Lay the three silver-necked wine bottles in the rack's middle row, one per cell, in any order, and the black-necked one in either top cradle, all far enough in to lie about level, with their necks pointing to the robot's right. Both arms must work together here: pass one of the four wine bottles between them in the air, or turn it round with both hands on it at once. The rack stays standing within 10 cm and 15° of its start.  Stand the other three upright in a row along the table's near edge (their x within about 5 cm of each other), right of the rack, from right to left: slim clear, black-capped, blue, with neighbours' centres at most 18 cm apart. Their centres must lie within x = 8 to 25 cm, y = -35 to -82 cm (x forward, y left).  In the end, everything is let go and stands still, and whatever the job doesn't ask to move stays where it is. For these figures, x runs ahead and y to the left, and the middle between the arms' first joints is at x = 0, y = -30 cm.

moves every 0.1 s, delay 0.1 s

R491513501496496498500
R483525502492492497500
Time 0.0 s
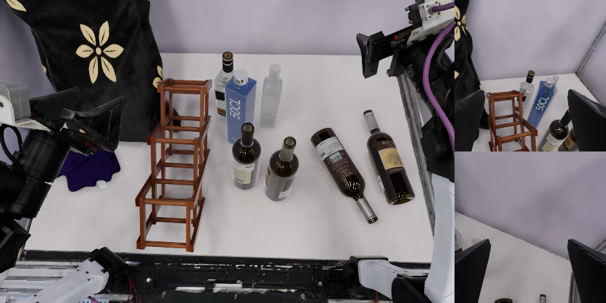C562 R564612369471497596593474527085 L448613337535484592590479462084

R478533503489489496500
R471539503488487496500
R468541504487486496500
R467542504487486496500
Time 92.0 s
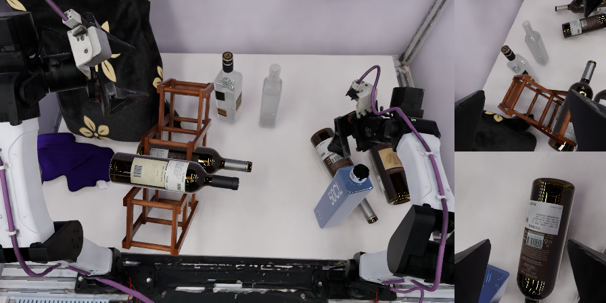C562 R573710366454572552585518550085 L459629360589525538529532410084

R535523474492510494500
R542524473492512493500
R535522474492510495500
R533522474492510494500
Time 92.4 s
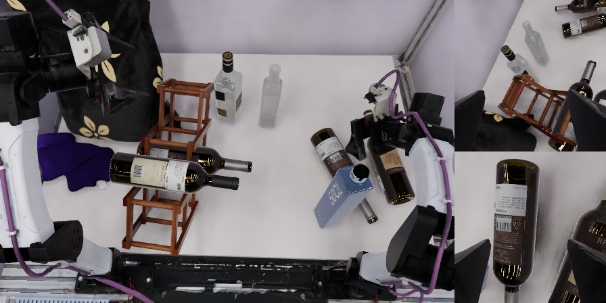C562 R586711366465574558590511542085 L459629360589525538529532410084

R532523474493510495500
R539525472493512494500
R532524473492511496500
R528524474492511496500
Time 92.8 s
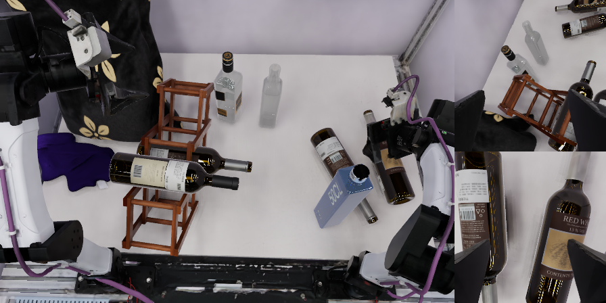C562 R599713364476574563594503533085 L459629360589525538529532410084

R522525475492510497500
R521528474492510498500
R520527474492510499500
R515525476492509500500
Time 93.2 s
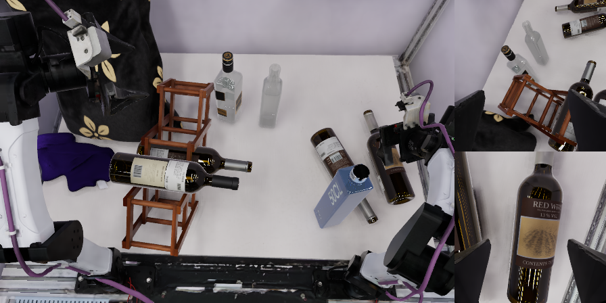C562 R608715363486574565597496525085 L459629360589525538529532410084

R508523477492507501500
R500526477490506503500
R495529476489506505500
R492532475488506507500
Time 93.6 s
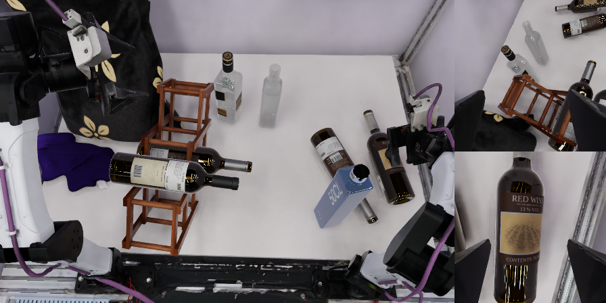C562 R613715363492573567598492520085 L459629360589525538529532410084

R491534475488506508500
R491534475488506509500
R491534475488507509500
R491532476488506509500
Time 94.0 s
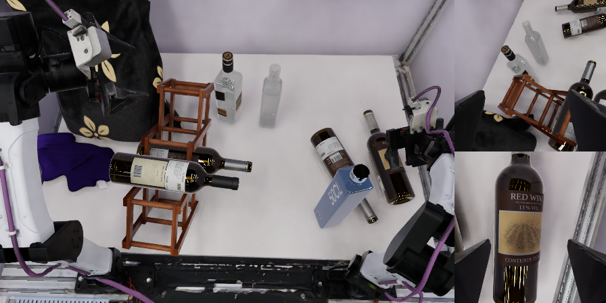C562 R614717362493574567598492519085 L459629360589525538529532410084

R490531476487506509500
R490529476488505508500
R490528476488505508500
R490527476488505508500
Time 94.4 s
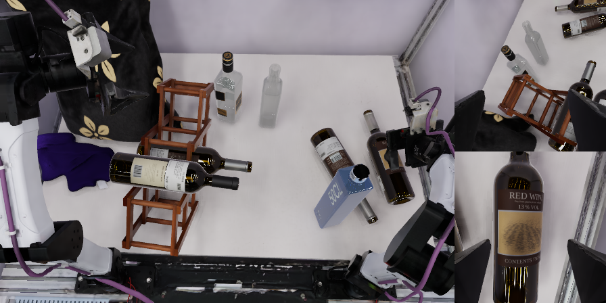C562 R614718362493574567598493518085 L459629360589525538529532410084

R490527476488505508500
R490525478489504507500
R492518482491503506500
R494510489494502504500
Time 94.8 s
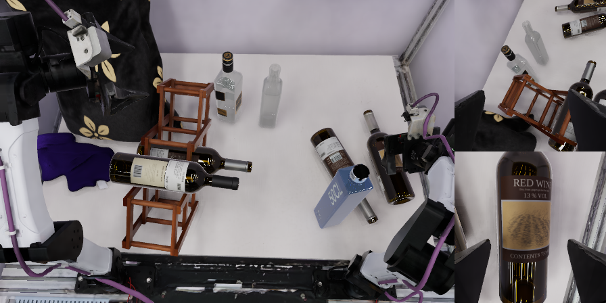C562 R612723358492578563599498515085 L459629360589525538529532410084

R497504494497501502500
R499501498
hold
hold
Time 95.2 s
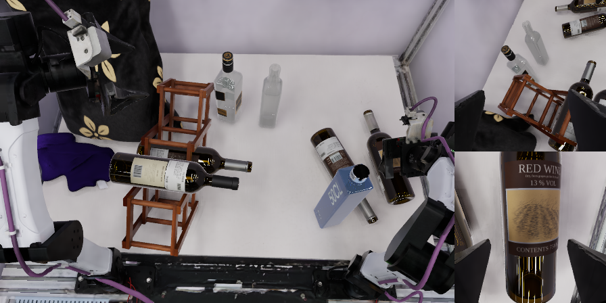C562 R611725356490580559599502513085 L459629360589525538529532410084

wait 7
R503505514503501498500
R506511527505503496500
R506511526505503496500
R503512524504502497500
